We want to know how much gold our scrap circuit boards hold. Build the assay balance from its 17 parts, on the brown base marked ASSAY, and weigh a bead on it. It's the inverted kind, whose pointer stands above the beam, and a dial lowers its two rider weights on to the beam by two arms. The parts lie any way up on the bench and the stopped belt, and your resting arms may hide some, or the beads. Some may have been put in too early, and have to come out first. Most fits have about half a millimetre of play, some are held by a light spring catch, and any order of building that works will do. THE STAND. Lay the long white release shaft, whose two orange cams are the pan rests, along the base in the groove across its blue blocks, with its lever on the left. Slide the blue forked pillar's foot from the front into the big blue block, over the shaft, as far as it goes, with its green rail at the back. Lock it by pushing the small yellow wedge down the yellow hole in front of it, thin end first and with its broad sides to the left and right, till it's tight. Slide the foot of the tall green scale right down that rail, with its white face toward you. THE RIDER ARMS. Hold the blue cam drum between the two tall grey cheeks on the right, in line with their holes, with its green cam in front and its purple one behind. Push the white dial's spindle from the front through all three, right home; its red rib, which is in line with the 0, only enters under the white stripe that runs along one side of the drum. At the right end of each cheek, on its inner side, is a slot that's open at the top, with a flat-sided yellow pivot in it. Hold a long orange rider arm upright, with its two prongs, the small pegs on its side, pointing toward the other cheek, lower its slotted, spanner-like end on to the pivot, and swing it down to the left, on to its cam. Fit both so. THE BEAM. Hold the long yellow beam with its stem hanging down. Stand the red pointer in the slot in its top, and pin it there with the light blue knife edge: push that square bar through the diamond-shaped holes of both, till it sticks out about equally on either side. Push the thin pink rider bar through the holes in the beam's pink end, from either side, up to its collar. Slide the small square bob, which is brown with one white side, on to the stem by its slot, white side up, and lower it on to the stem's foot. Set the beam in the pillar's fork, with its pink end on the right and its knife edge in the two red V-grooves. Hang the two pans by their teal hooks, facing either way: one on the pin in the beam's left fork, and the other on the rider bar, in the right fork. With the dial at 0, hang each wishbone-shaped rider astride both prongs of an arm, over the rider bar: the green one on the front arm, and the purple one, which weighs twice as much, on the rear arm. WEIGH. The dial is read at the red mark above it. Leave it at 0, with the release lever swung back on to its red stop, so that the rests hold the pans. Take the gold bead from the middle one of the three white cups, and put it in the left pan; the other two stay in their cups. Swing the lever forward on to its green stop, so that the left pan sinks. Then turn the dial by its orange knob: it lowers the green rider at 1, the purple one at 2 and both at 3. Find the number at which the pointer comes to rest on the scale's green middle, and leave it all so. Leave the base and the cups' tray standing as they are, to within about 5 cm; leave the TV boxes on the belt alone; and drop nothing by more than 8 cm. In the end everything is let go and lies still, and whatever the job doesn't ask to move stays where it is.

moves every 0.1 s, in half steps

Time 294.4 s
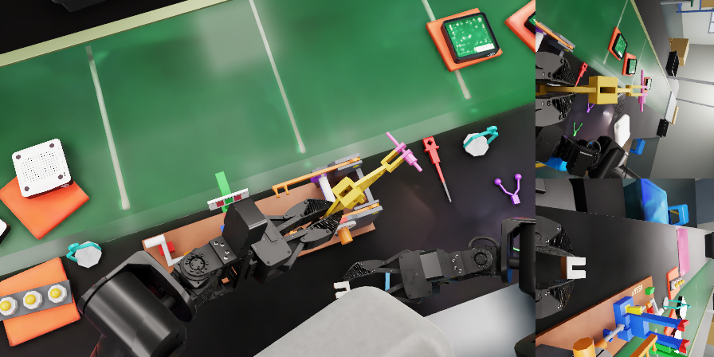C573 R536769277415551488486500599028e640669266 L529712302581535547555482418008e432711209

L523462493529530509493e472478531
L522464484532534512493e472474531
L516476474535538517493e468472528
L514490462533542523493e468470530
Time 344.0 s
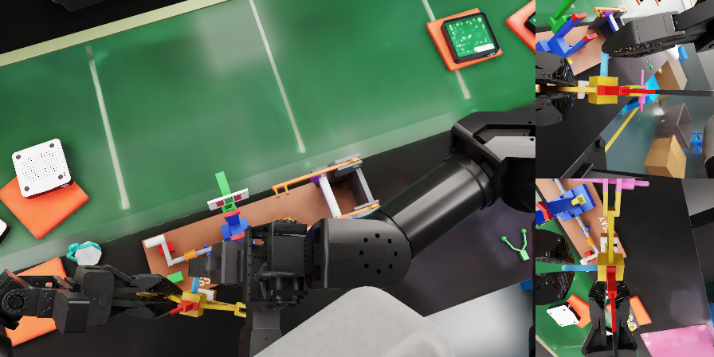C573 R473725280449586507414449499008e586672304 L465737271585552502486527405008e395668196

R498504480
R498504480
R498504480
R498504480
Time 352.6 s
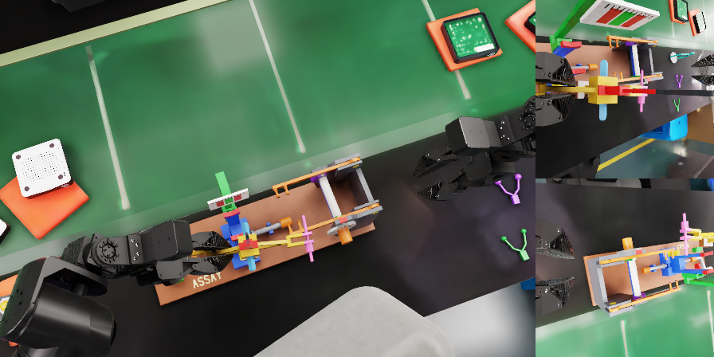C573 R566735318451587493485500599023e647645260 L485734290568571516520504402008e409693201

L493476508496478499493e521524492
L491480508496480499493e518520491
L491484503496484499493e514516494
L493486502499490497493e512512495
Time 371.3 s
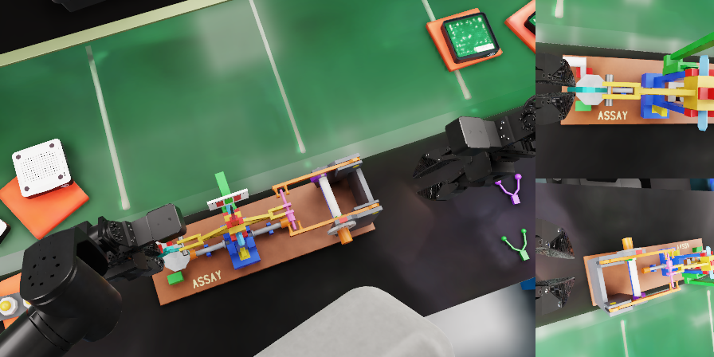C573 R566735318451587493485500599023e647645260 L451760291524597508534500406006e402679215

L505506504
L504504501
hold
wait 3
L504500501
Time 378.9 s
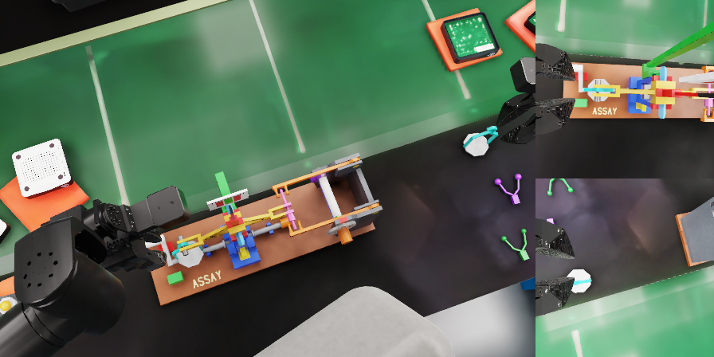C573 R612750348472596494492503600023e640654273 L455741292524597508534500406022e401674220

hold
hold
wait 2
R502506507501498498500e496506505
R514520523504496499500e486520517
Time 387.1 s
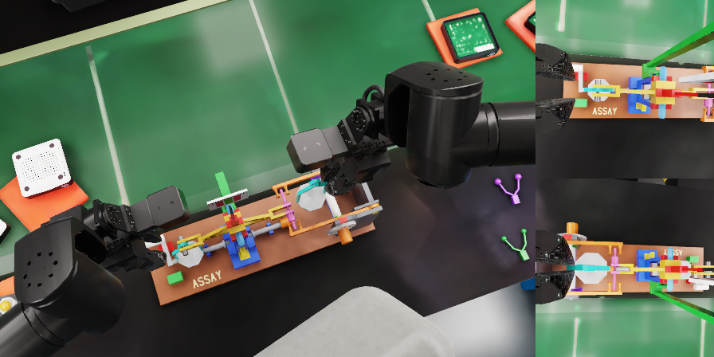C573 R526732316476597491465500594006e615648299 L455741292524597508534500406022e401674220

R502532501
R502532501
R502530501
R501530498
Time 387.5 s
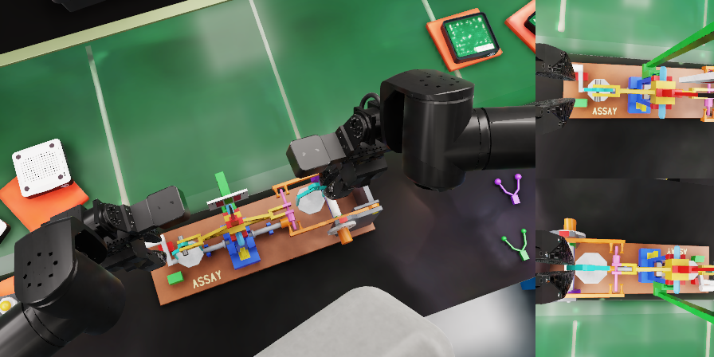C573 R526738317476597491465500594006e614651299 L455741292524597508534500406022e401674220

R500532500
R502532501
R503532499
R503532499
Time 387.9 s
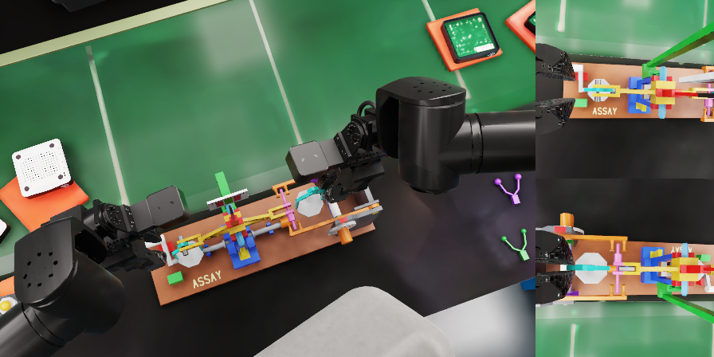C573 R526743317476597491465500594006e614653299 L455741292524597508534500406022e401674220

R501530498
R502530501
R502530501
R502532501
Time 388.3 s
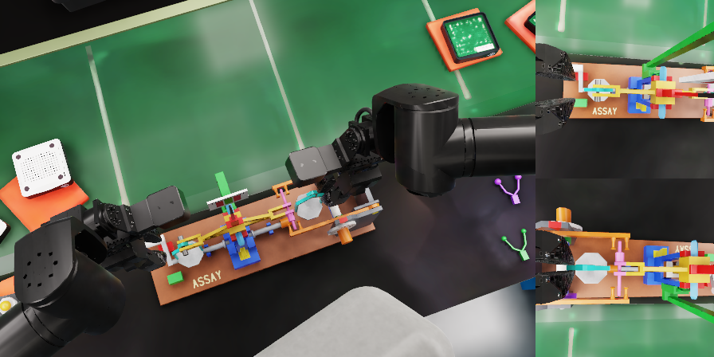C573 R526749317476597491465500594006e613656299 L455741292524597508534500406022e401674220

R500528500
R503526499
R502524501
R502522501
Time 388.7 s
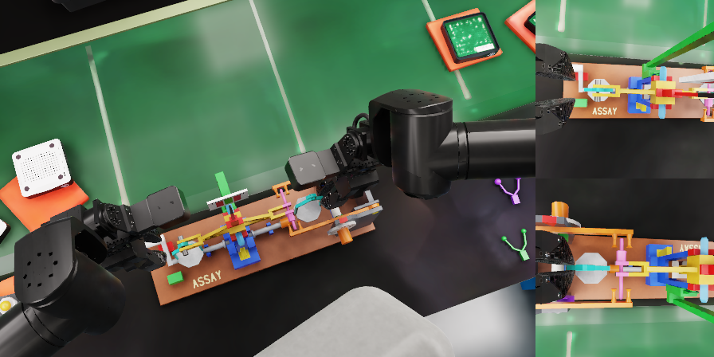C573 R526753317476597491465500594006e612658299 L455741292524597508534500406022e401674220

R500514500
R496512499
R492512498
R492512498
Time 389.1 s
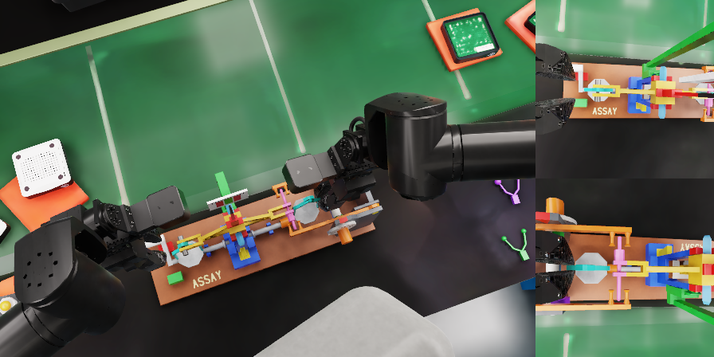C573 R525756316476597491465500594006e611659300 L455741292524597508534500406022e401674220

R494510498
R494510498
R495508496
R494508498
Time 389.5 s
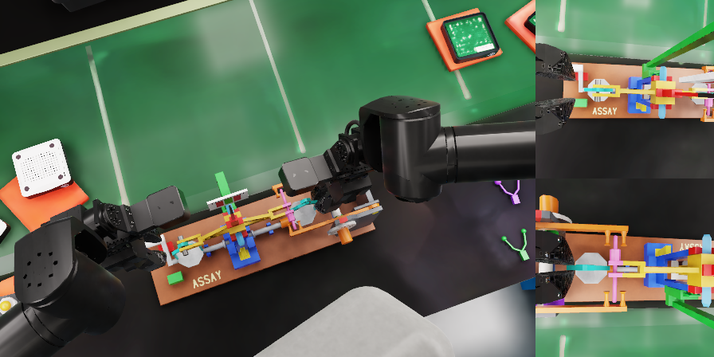C573 R524758316476597491465500594006e610660300 L455741292524597508534500406022e401674220

R496508499
R496508499
R494508498
R494508498
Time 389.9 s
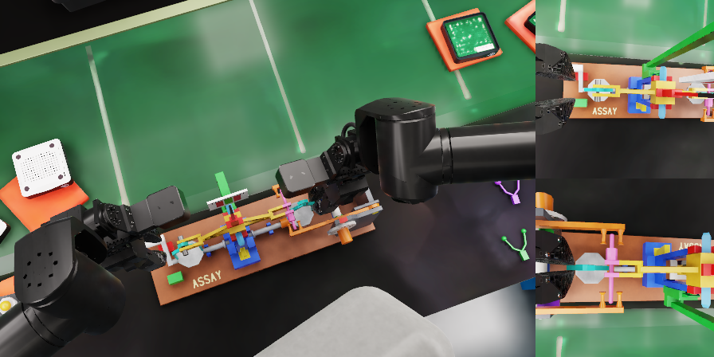C573 R523759315476597491465500594006e609661301 L455741292524597508534500406022e401674220

R494508498
R494508498
R494508498
R496506499
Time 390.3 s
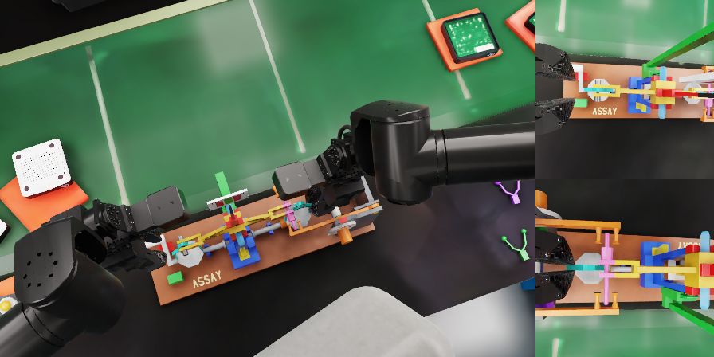C573 R522760315476597491465500594006e608662301 L455741292524597508534500406022e401674220

R498504499
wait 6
R499500502
hold
hold
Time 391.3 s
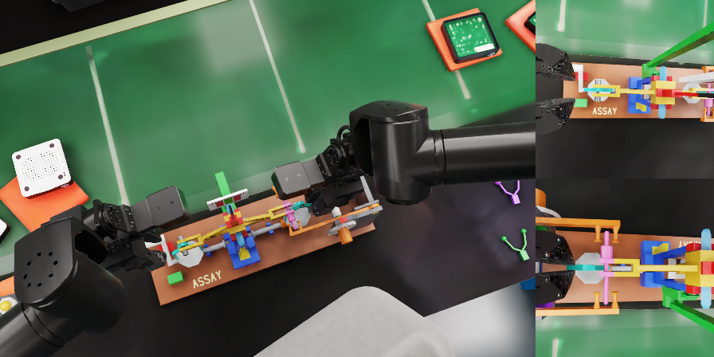C573 R521761315476597491465500594006e607662301 L455741292524597508534500406022e401674220

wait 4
R496500499
R494500498
R492500498
R492502498
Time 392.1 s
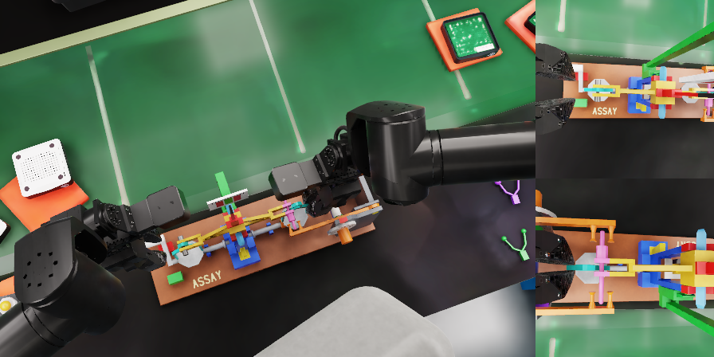C573 R520761315476597491465500594006e606663302 L455741292524597508534500406022e401674220

R493502496
R493502496
R493500496
R492500498
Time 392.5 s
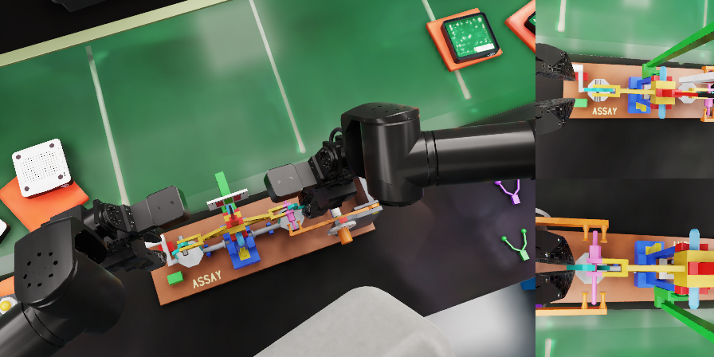C573 R518761314476597491465500594006e605663302 L455741292524597508534500406022e401674220

R492502498
R493502496
R493502496
R492500498
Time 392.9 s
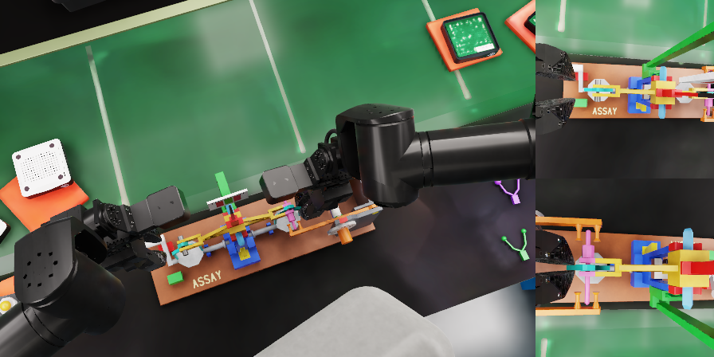C573 R516761313476597491465500594006e603664302 L455741292524597508534500406022e401674220

hold
hold
R502504501
R503508499
R501510498
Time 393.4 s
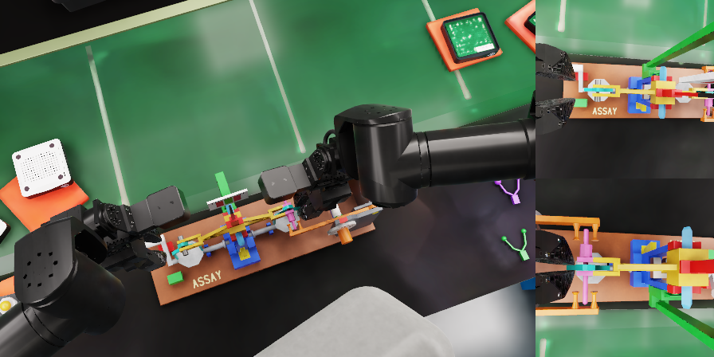C573 R516761313476597491465500594006e603664303 L455741292524597508534500406022e401674220

R501510498
R500508500
R502508501
R500506500
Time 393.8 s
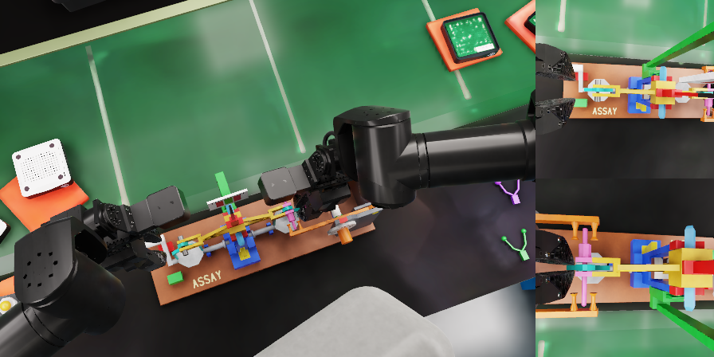C573 R516763313476597491465500594006e602665302 L455741292524597508534500406022e401674220

hold
hold
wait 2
R502500501501500498517
R500500500500500500517
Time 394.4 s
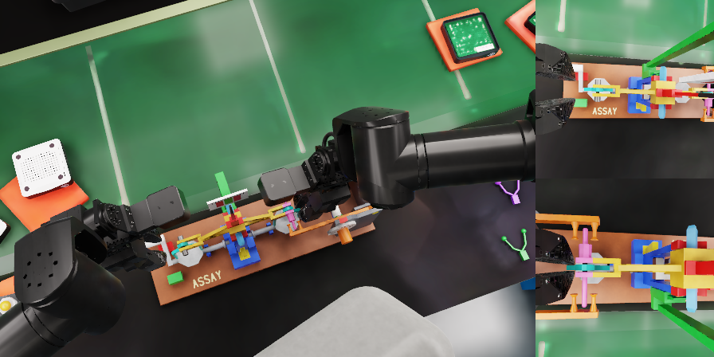C573 R516763313477597491465500594012e602665303 L455741292524597508534500406022e401674220

R500500500500500500514
R501500503500500500506
hold
hold
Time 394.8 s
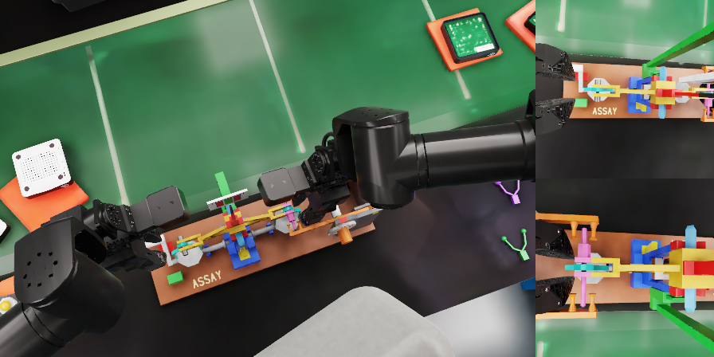C573 R516763313476597491465500594021e602665303 L455741292524597508534500406022e401674220

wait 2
R502492501
R504484501
R506472502
R506462502
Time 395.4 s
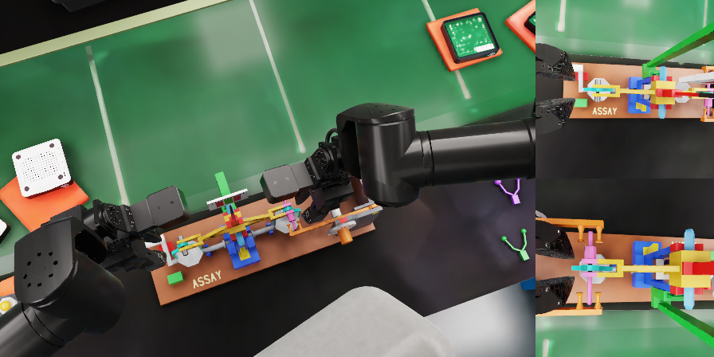C573 R517760313477597491465501594021e603663302 L455741292524597508534500406022e401674220

R507460504
R507460504
R503452503
R497444501
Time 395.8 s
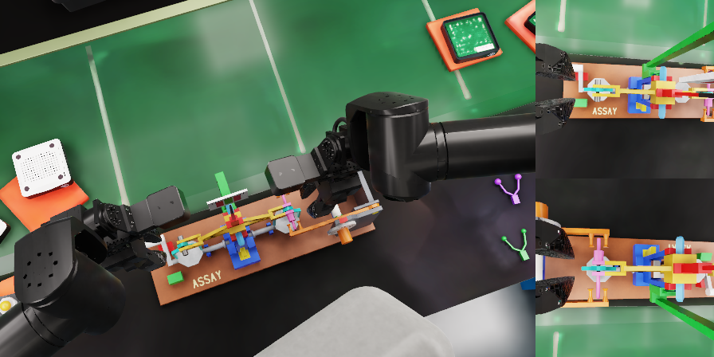C573 R519751314477597490465501594021e606659302 L455741292524597508534500406022e401674220

R494442500
R496442501
R498466499
R497488501
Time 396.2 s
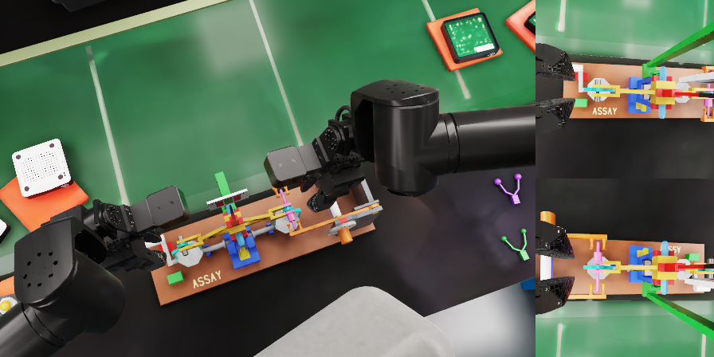C573 R519742314476597491465500594021e607655303 L455741292524597508534500406022e401674220

hold
hold
R497500497e500504500
R492500493498502506500e506512495
R482500490495506511500e514522490
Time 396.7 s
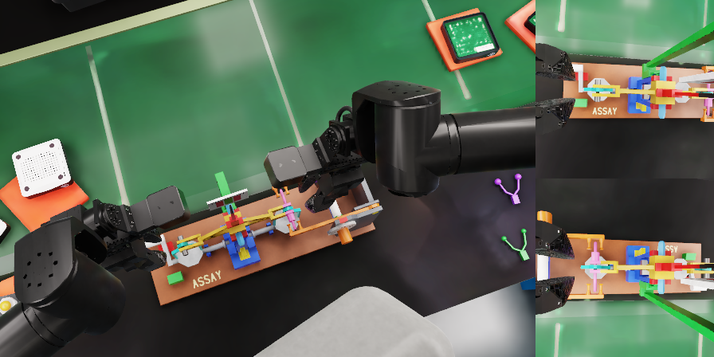C573 R517742314474596490466500594021e608656302 L455741292524597508534500406022e401674220

R480500490491510516500e522532484
R479498494492512520500e530540476
R485498500491516522500e537544468
R490498505490518524500e542546460
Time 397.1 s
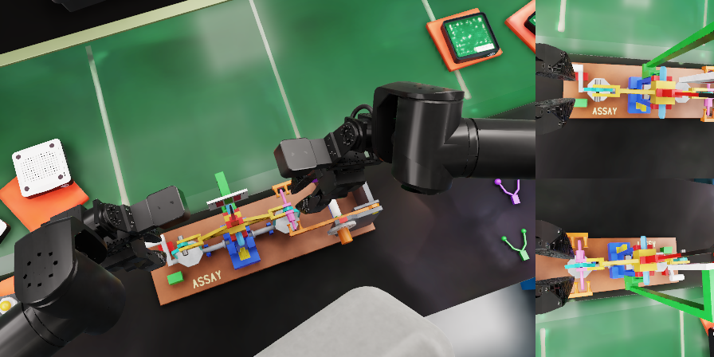C573 R513741313459590488475501597021e614664297 L455741292524597508534500406022e401674220

R500498513493522523500e545544455
R515498526495524522500e549538450
R526496531496524520500e551530444
R542498540499528516500e551522443
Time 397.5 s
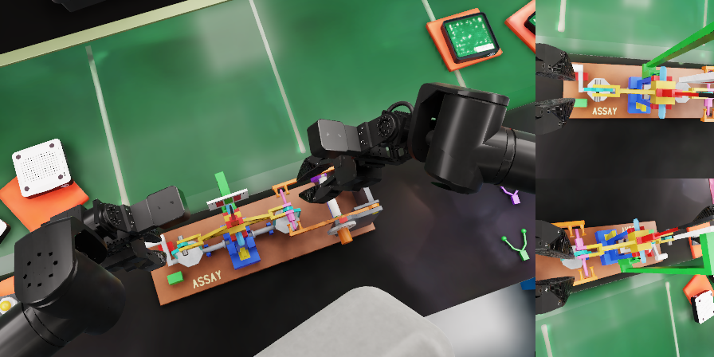C573 R516740319444582495491501600021e624670287 L455741292524597508534500406022e401674220

R553498544500528513500e551512443
R564500543501526509500e549502444
R568498544506522506500e546494447
R571498543508520502500e542486452
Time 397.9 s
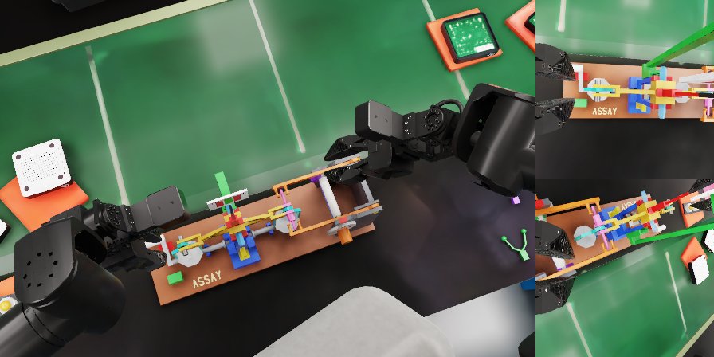C573 R529739329438578508509497600021e634671276 L455741292524597508534500406022e401674220

R568496538508518500500e535482461
R560494531506514500500e529480467
R551494526506510500500e523480474
R542494521506508500500e517482480
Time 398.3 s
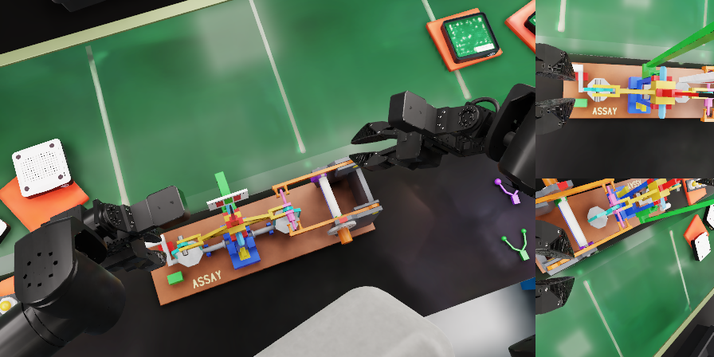C573 R540737336439577518518492598021e639667270 L455741292524597508534500406022e401674220

R533498514503506497500e512486487
R519498508e506492494
R507498504e503498497
R504502501
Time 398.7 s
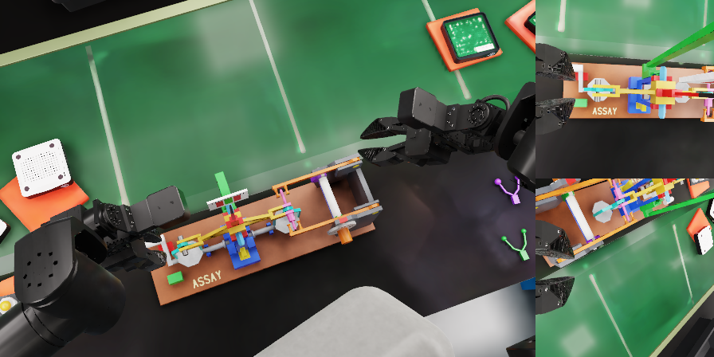C573 R543736337440578520519490598021e640666268 L455741292524597508534500406022e401674220

R504502501
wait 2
R497502503501502503500e501506496
R484502510501506511500e497526489
R471502520502512521500e490554478
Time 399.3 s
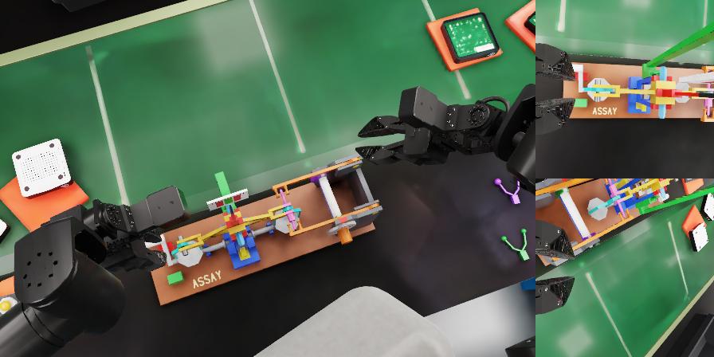C573 R541736339437574522523491597021e640670266 L455741292524597508534500406022e401674220

R473506532502518528500e485578462
R495516538500528534500e479592439
R534532546498540535500e477598413
R589556544495552530500e472592387
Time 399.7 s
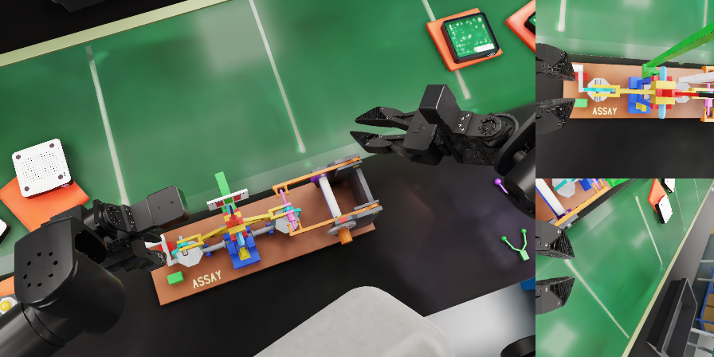C573 R540739347428560535541496591021e636685256 L455741292524597508534500406022e401674220

R648582529493562523500e469578363
R704608498490568514500e466556345
R750628456486572504500e462532338
R770628412485570493500e461508341
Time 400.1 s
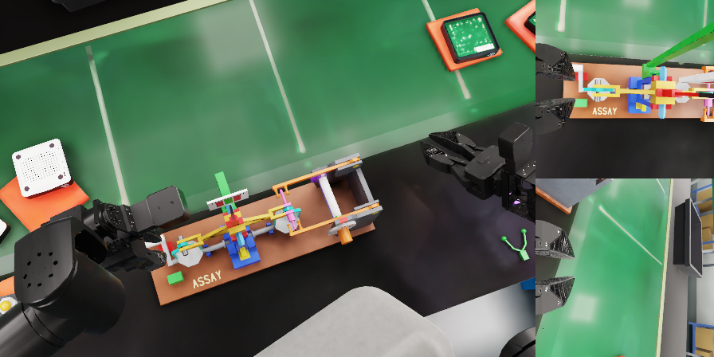C573 R578758348445554563578507562021e629698226 L455741292524597508534500406022e401674220

R767616373481564486500e461488356
R736588359484554485500e466476381
R683556374488540486500e471474410
R613532413490524491500e481482446
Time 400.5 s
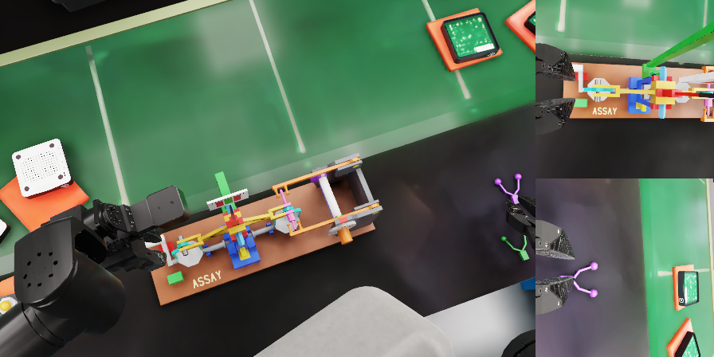C573 R626777322478566572596503528021e622695201 L455741292524597508534500406022e401674220

R544508465497510495500e492492479
R508498496
R497498501
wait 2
R497502503500500500506
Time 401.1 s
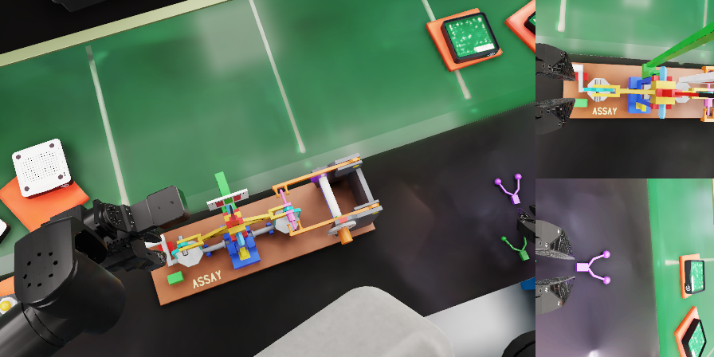C573 R631778318482568572597501523021e621694198 L455741292524597508534500406022e401674220

R496504505500500500506
R498506508500500500505
R500508508
R499506510
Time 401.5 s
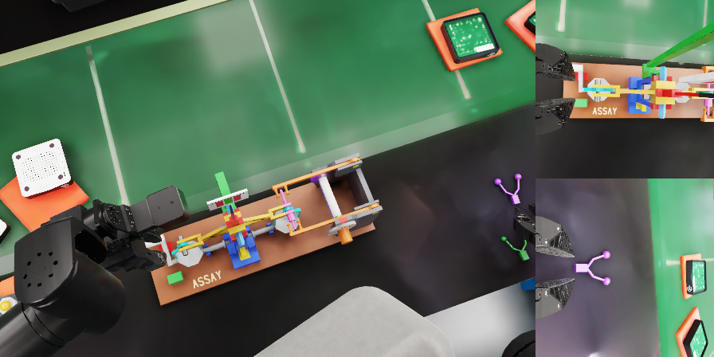C573 R631779319482568571597501523027e621694199 L455741292524597508534500406022e401674220

R497504510e512496510
R500504508e512496510
R498508506
R498508506
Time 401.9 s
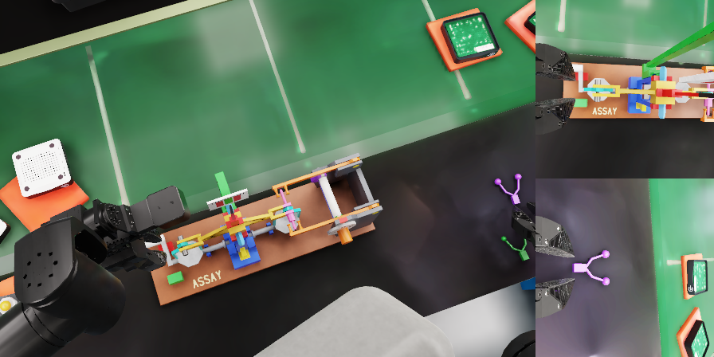C573 R631781320482568571597501523027e622694201 L455741292524597508534500406022e401674220

R497504510
R499504510
R499506510
R499506510
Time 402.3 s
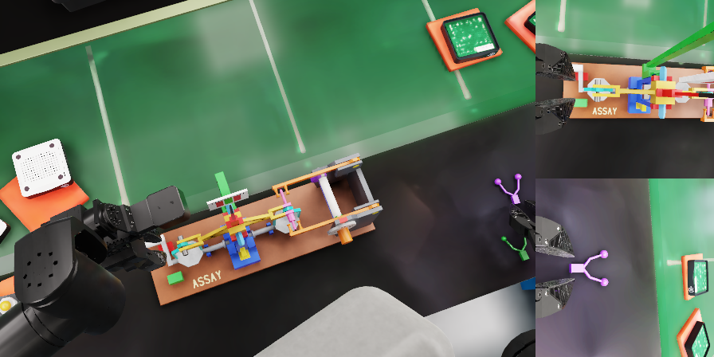C573 R630782322482568571597501523027e622695202 L455741292524597508534500406022e401674220

R499506510
R499504510
R500502508
R500504508
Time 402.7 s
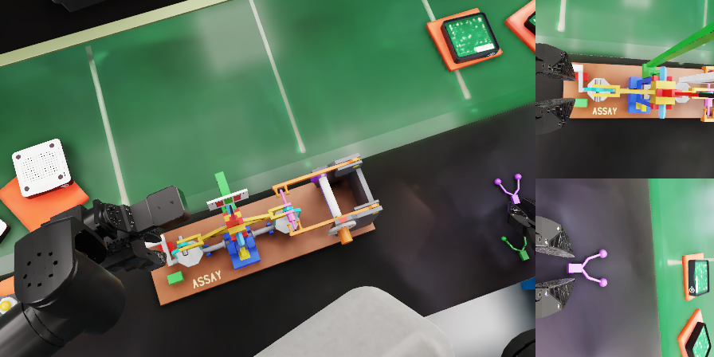C573 R630783323482568571597501523027e622696204 L455741292524597508534500406022e401674220

R500504508
R498502508
R499500504
hold
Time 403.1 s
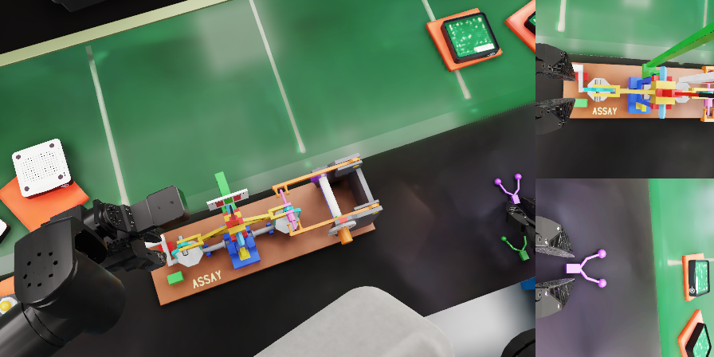C573 R630783324482568572597501523027e622697204 L455741292524597508534500406022e401674220

hold
hold
R501500503502498501473
R501500503502498501473
R500502500500500500482
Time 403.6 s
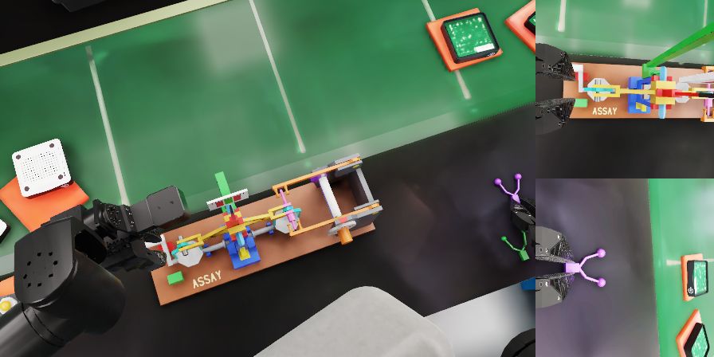C573 R630783324482567572597501524012e622697205 L455741292524597508534500406022e401674220

R500500500500500500489
R498500499500500500489
R498500499500500500489
R500492500
R500484500
R502460501
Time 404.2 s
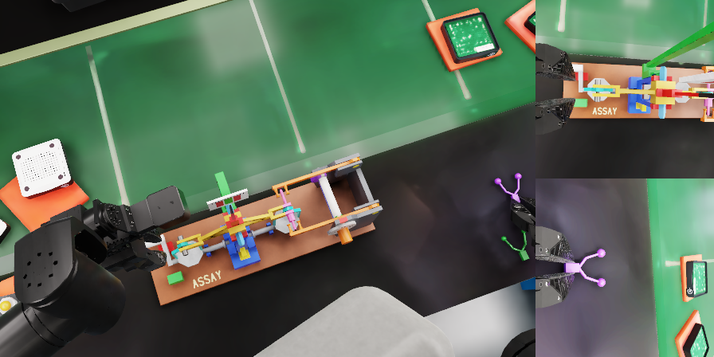C573 R629781324482568571597501524012e622696204 L455741292524597508534500406022e401674220

R502442501
R503432503
R504432501
R504456501
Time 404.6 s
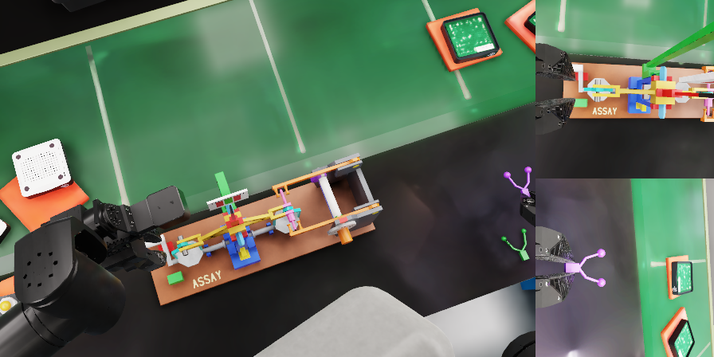C573 R629770324482567572597501524012e624692200 L455741292524597508534500406022e401674220

R503484503
hold
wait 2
R482494511502494501490e502502507
R429480541508478500490e503514524
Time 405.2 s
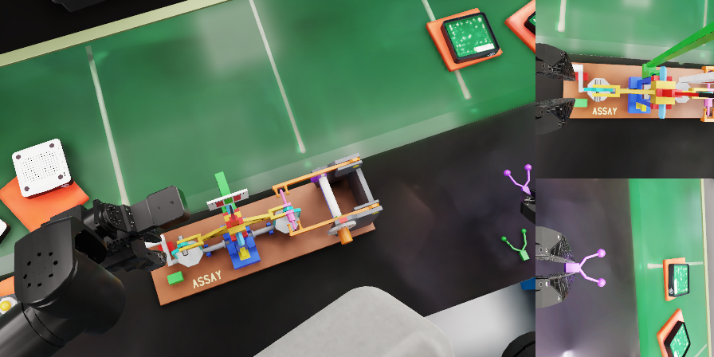C573 R629769324481567572597501525012e625691200 L455741292524597508534500406022e401674220

R359458578516458501490e504528549
R292430599525438499490e506536575
R248406596533420495490e505540598
R225390572536408490490e504536614
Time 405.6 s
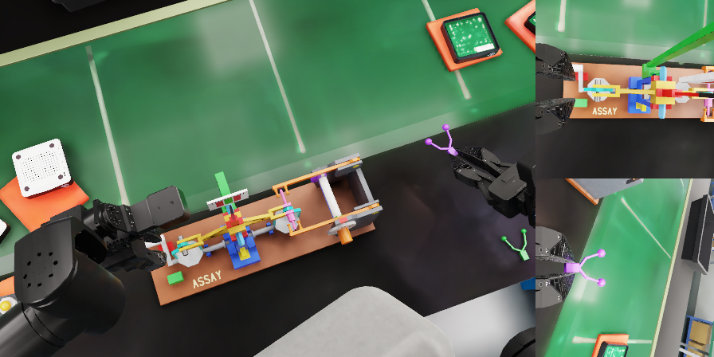C573 R583754342447556564572489569012e626698217 L455741292524597508534500406022e401674220

R225382536539402481490e503526626
R246386497543400469490e501514632
R287402466543402461490e502498630
R336426447544410453490e501484626
